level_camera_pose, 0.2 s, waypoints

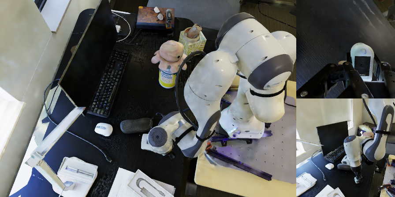R 74 1110 269, 15 98 13, 62 0 -78, 36. Camera 1161, -1 90 44, 100 1 0
R518778317515598513562500422036

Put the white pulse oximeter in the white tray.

R521772319517598513563500422000
